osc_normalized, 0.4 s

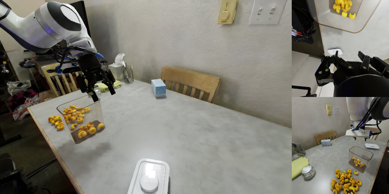R 521 21 193, 0 -51 -86, 97 20 -12, 82. Camera 282 -429 440, 63 62 -46, 68 -73 -4

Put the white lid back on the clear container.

[-0.168, -0.638, -0.074, 0.370, 0.082, 0.255, -0.85]
